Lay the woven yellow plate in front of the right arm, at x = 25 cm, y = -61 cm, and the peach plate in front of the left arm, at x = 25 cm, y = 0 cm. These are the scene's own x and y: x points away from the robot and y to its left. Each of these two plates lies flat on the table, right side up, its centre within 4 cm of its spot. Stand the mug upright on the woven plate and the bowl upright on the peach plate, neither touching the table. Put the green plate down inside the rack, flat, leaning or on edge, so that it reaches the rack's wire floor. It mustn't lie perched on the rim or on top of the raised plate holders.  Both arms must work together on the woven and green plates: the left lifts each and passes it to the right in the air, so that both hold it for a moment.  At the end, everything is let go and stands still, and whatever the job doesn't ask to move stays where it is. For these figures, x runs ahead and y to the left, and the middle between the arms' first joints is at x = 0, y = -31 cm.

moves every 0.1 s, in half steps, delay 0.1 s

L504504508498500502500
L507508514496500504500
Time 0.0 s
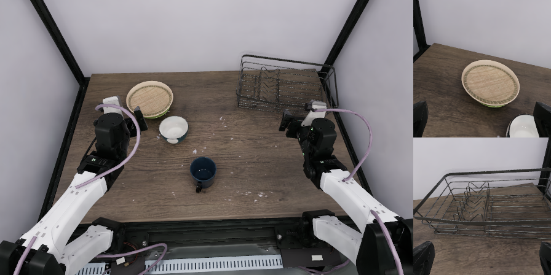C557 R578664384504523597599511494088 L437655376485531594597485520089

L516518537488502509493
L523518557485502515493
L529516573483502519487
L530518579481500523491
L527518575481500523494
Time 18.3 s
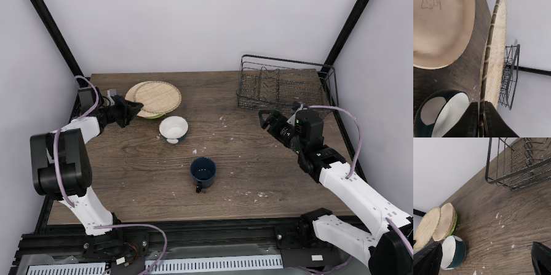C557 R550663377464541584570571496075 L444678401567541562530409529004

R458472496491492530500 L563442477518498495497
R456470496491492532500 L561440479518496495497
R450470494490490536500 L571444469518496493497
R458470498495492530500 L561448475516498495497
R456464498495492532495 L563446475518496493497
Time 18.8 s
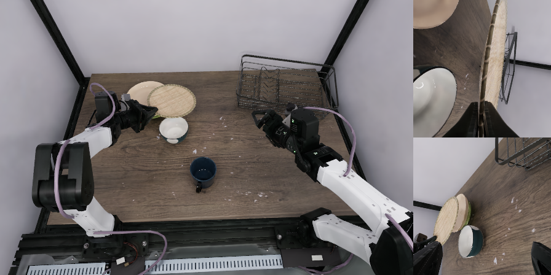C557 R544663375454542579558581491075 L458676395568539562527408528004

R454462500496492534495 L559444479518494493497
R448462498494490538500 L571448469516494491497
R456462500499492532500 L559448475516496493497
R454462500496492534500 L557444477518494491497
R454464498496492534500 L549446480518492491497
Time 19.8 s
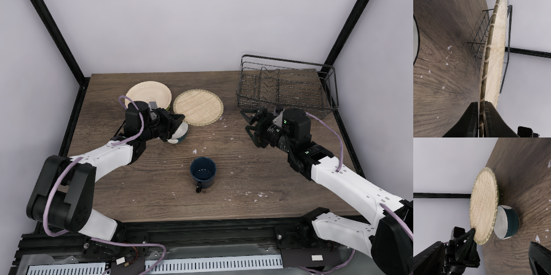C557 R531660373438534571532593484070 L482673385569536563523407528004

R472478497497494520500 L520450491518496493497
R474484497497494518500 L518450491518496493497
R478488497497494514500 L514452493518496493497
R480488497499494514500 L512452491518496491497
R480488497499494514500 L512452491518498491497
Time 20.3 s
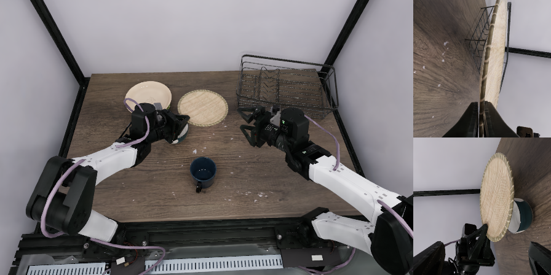C557 R528658373433530568523595481070 L486672384568535564523407527004

R478490495499494514500 L512450491518498491497
R482494495500496510500 L510450494518498491497
R486496495500496508500 L504450496518498493497
R490496498 L500450498518498493497
R494496498 L500450498518498493497
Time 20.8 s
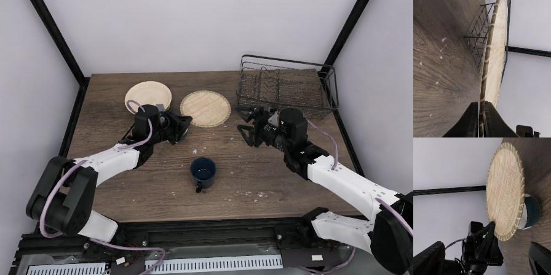C557 R526657372431527567519596481070 L488672383569535564522406527004

R494498498 L500452496518498493497
R494500498 L500452496518500493497
R494500498 L500452496518500493497
R494498500 L500452496518500493497
R494498500 L502452496518500493497
R494498500 L500452496518500493497
R494498498 L500452496518500493497
R494498498 L500452496518500493497
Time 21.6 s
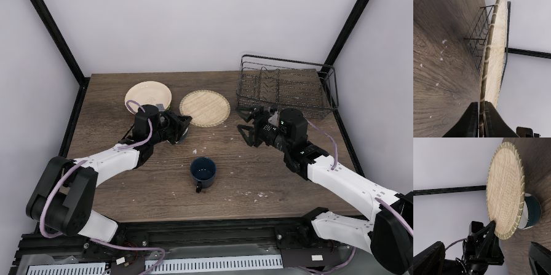C557 R526657372431527567518596481070 L488672383568535565522406527004

R494498498 L500452496518500493497
R496500498 L502452496518500493497
R496500498 L502454496516500493497
R496500498 L502466498512500495497
R496500498 L502482500506500496497
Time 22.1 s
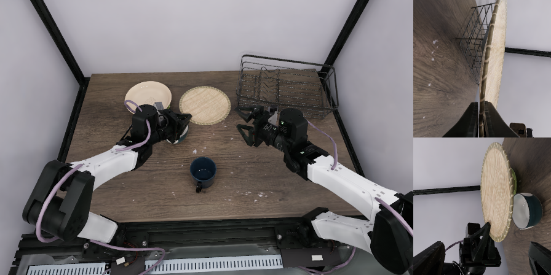C557 R526656372431526567518597481070 L488668383568531566520405523004

R496500498 L502490500
R496500500 L502490500
L502490500
L502490500
L500490500
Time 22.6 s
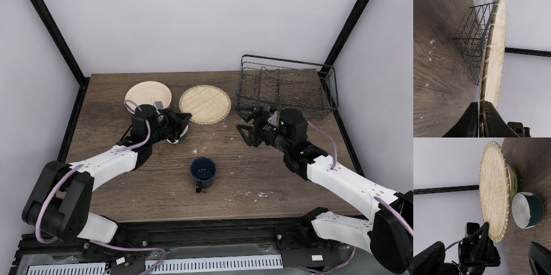C557 R525657372430526567517597481070 L488667383569530566520404522004

L500492500
L500494500
L500496500
hold
hold
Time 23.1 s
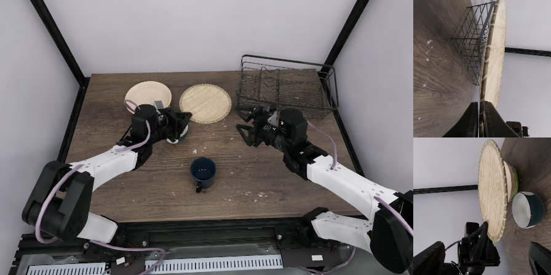C557 R525656372430525567517597481070 L488666383569528567519404521004

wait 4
R496506504
R492512508
R477530521502500502500
R469542531502502504500
R475532529504502504500
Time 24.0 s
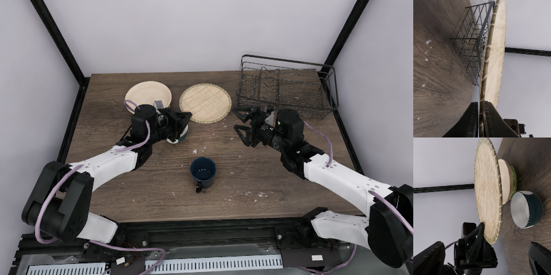C557 R523660374429526565518597481070 L488666383569528567519404521004

R477518531506504506494
R480496533512506509494
R478494535512506509500
R478496533508506506490
R482484533508506504491
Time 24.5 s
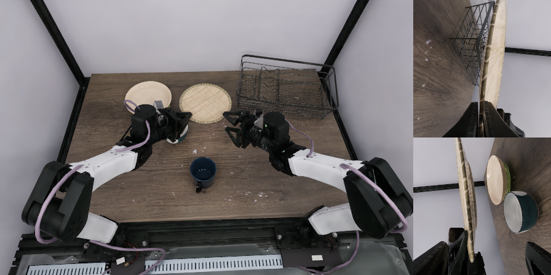C557 R517669377428527564517596479063 L488666383569528567519404521004

R485472531510506504494
R485464531512506505500
R484462533512506507500
R489464528510506504500
R489468528508504504490
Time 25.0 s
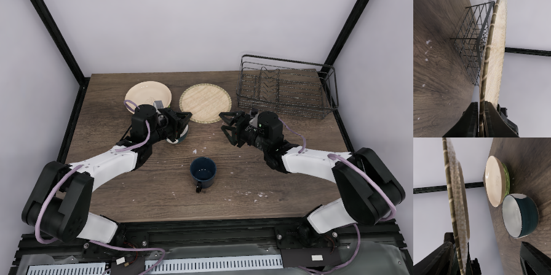C557 R514671380428526564517596479056 L488666383569528567519404521004

R489468528508504504490
R489468528508504504494
R491470522508504504500
R495468518508504504500
R495466518508504504500
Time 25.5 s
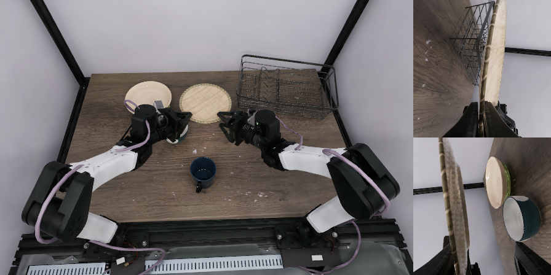C557 R513671382428526564517596479046 L488666383569528567519404521004

R497466518508506504500
R497468518508506504500
R497468518508506502500
R497468518508504502500
R499468518508504502500
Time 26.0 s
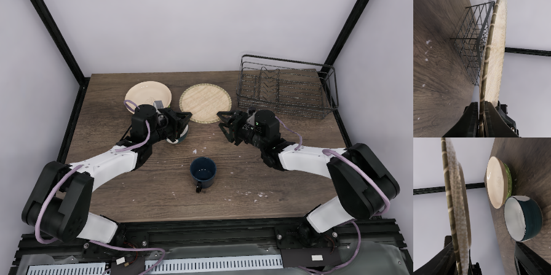C557 R513671382428526564516597480046 L488666383569528567519404521004

R499470516508504502500
R499470516508504502500
R499470516508504502500
R499470516508504502500
R499470516508504502500
R499470516508504502500
R499474516506504502500
R501482512
R502492506
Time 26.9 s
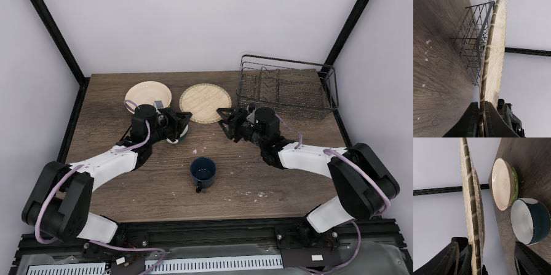C557 R512667383428523566515597482046 L488666383569528567519404521004

R504500502
hold
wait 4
R502500502500500500460
R502500500500500500460
R500500500500500500469
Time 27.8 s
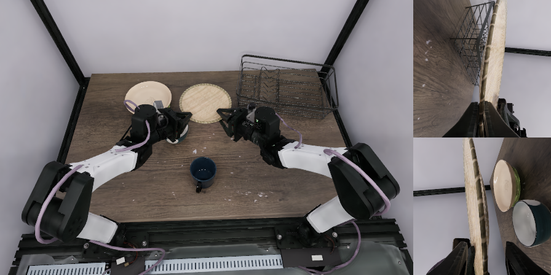C557 R512667384429522566514597482019 L488666383569528567519404521004

R500502498500500500493
R500502498500500500494
R500502500500500500494
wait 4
L500500500500500500537
L500500500500500500537
L500500500500500500529
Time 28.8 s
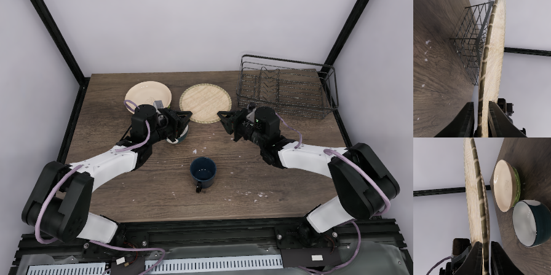C557 R512667384429522566514597483006 L488665383569527567519404520025

L498506498
L498510498
L498512498
L498512498
L490510492
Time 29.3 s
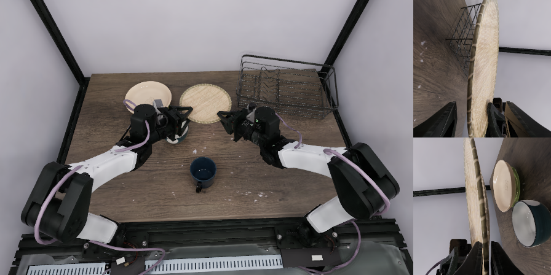C557 R512667384429523566514597482006 L488664383569525568518403518039

L483508483
R510500494 L460504466494498504500
R518502491500500498494 L440504453490498506500
R519502489 L444514461488500505500
R539504478498502498494 L435534485477498513500
R559500469498504496494 L432560507465496520500
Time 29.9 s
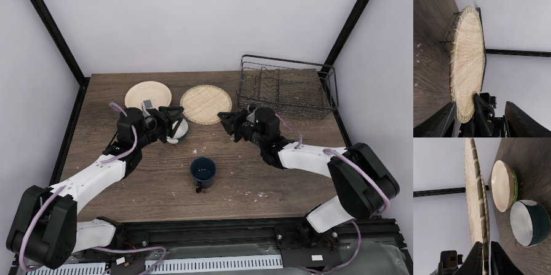C557 R513668384429524566515597481006 L481657377568521571515402514039

R570496463 L427576519457494524500
R576494457500502496494 L429564527459494524505
R578502454498500496494 L437562529459496524505
R582514448494498492494 L437572531457496524500
R562516455494496494494 L453568518461498520500
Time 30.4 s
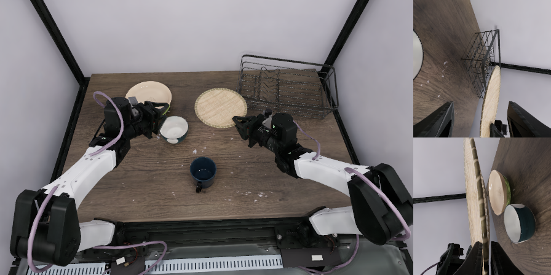C557 R526668378433525570515597480006 L467661384559537572523407529044

R558518455494496492494 L451566516461498518500
R560522451492494492494 L447562516461496518500
R575528443490496492494 L435560527459494520500
R560524453492496494494 L445556519465496516500
R554526448492494494494 L443560515463494518500
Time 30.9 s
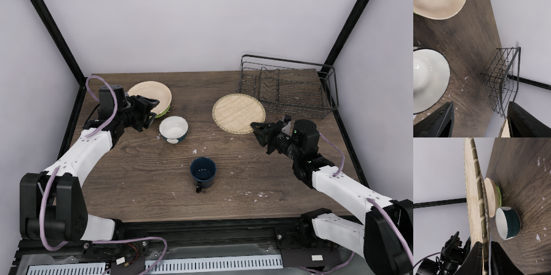C557 R541667373437527572516596478006 L458666391550553568530415544044

R553534446490492492494 L439564513461492518500
R571538439488494491494 L427562523459490522500
R554532448490494494494 L437556517463492518500
R549532444488490495494 L433560515461490518506
R545538440484488495494 L429564513457490520506
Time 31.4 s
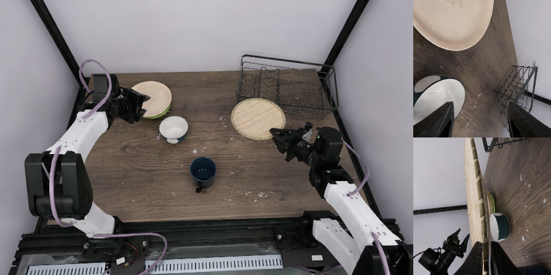C557 R555667367441529575518596478006 L448670398541565564534424556045

R553540436484488495494 L421564518457488522500
R559534437486490495494 L415570522455486522500
R549528434488486497494 L415580516451486522500
R531518443490482502494 L430574507455490518500
R524504447496482502494 L444582499459492516500
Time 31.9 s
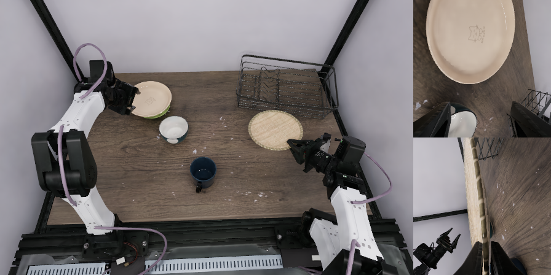C557 R571673360446537576521593469006 L436675407528578556536437569050

R522500447498480502494 L456588490463494512500
R531504445498484504494 L471582487470496509500
R533506445498484506494 L479574487476498505500
R527516441500484508494 L483556483480498503500
R525520439504484508494 L487540483484500503500
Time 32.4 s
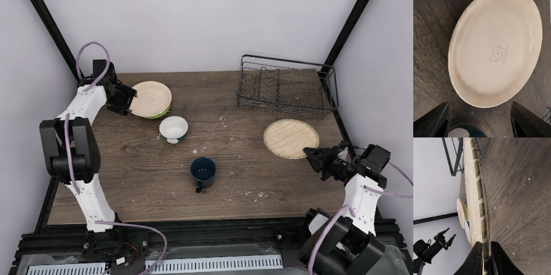C557 R584677354449544574525590464006 L431684410522585549537447576050

R510536446508484508494 L487536483484500501500
R496542458512486509494 L487536483484500501500
R485546469514486507494 L489536483484500501500
R479556475512492511494 L489536483484500501500
R477560481509496512494 L489536483484500501500
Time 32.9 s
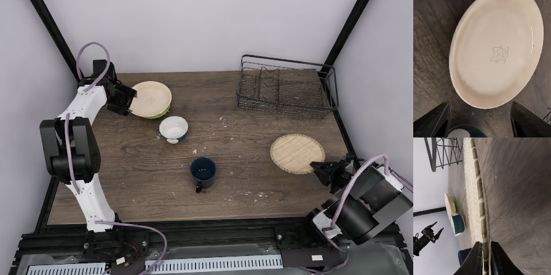C557 R591689347445546570528589464006 L431684410522585548537447576050

R479550487508498510494 L489536483484500501500
R482538493508500508494 L489536483484500501500
R486530495508502508494 L489534483486500501500
R484522495506502510494 L491522486490500500500
R482518493503504514494 L494506490
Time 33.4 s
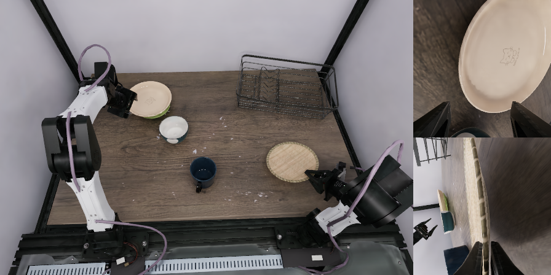C557 R590700345444545569530589466006 L430689409522587544537451579050

R482512493503504514494 L498500492
R480510493503504516494 L498500492
R480508491501504516494 L498500492
R478506491501504516494 L498500494
R478506491501504516494 L498500494
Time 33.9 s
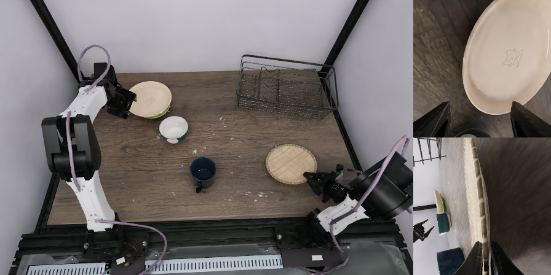C557 R590705345444544570531590468006 L430689409521587544537451579050

R478508489499502516494 L498500492
R478506489497502516494 L498500492
R479504487497502514494 L498500494
R481502487496500510494 L498500494
R479502485496500510494 L498500494
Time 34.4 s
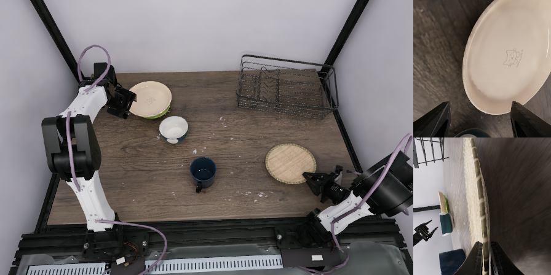C557 R590706346443541571528591469006 L430689409521587544537451579050

R481502485495500512494 L498500492
R479502485495500512494 L498500494
R479500485493502512494 L498500494
R479500485493502512494 L498500494
R479500485493502512494 L498500494
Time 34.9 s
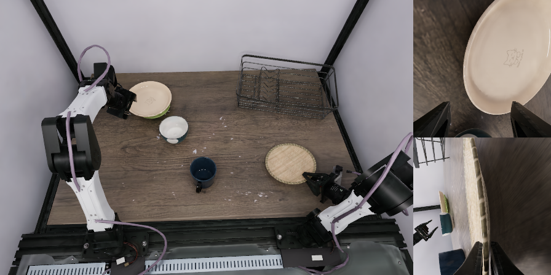C557 R590706346443541572528591470006 L430689409521587544537451579050

R479500485493500512494 L498500494
R479500485493500512494 L498500494
R481500485493500512494 L498500494
R479500485493500512494 L498500494
R479500485491502512494 L500500494
R479500485491502512494 L500500496
R479500485491502512494
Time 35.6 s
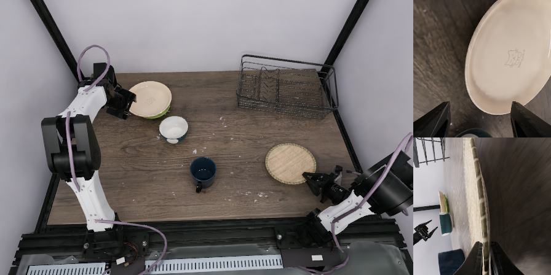C557 R590706346444541572529591471006 L430689408521588543537452579050

R479500485491502512494
R479500485491502512494
R481498485491502512494
R481498485491500512494
R481498485491500512494
R481498485491500512494
R481498487493500512494
R481500487493500512494
R481500487494500510494
R481500487494502510516
R481498487493502512516
R481498487493500512514
R482492489495502514500
R482490491495502514500
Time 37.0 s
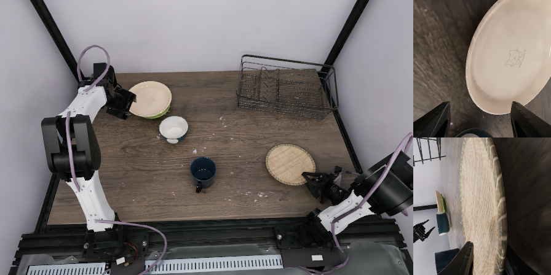C557 R590707345444543571530590469021 L430689408521588543537452579050

R482490491497502514500
R489484483497502514500 L500506500
R495480478497502514500 L500514504
R506468464497502516500 L500532510500500498500
R514458457497502516500 L499546518502500496500
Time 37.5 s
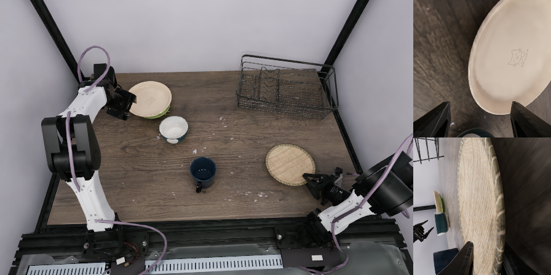C557 R590707344444544571531590468021 L430690408521588542537453580050

R500432466499500516500 L501556524
R477406479499496518500 L501564526
R460412490499494518500 L503552524
R446408500495494514500 L505546526504502496500
R432412505491494514500 L507544526506502496500
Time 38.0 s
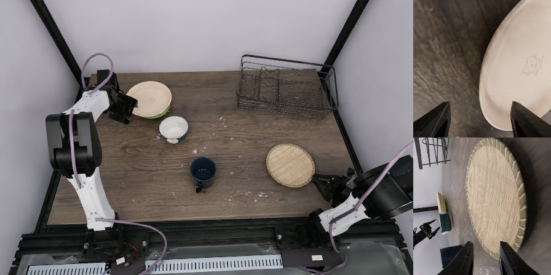C557 R595698340447545572533589469021 L429698408521589541537454581050

R416424504484494509500 L509544526506500496495
R408440500478498507500 L511544521502502496495
R404462496472502509506 L509532518
R400482489463504510506 L511520519504500496500
R408496488462506508506 L511512517504500496500
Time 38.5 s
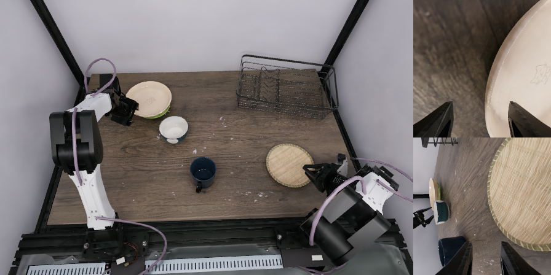C557 R582686342447554565549582471024 L429703410521588542537453580045

R420502490462510506500 L511510517504500496500
R434508493462514504500 L511512513
R444512493462516500500 L511512513
R450514498462516496500 L511512513
R454508500468516491500 L511514513
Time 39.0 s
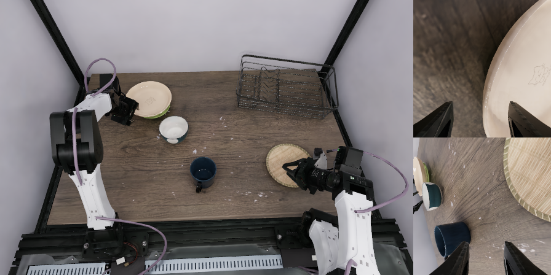C557 R565684340447566553557574465028 L429703410521588543537452580045

R454500506473516487505 L511512513
R453488512479516483505 L511512513
R445482518479516477506 L512512511
R437482517477514473500 L512512511
R431482517477512471505 L512512511
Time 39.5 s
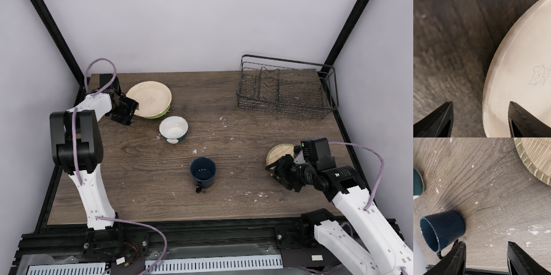C557 R552684338453580539568560458035 L429703410521588543537452580045

R431484517477512471500 L511512513
R443486515481514473500 L512514511
R444488507479510471500 L510514510
R442488497477506469500 L508512508
R446490492477504471500 L510512506
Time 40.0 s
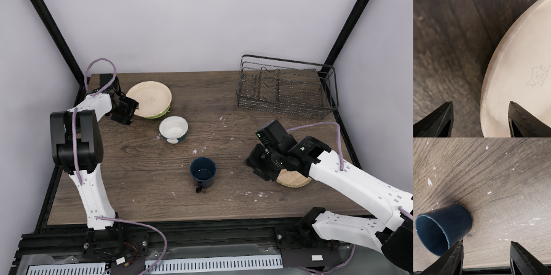C557 R535681342467590527578543453038 L429703411521588543537452579045

R445494487475502467507 L510512506
R449496484474500465507 L510512506
R455494484475500467500 L510512506
R461500482475498467500 L510512506
R475502477475500467500 L510512506
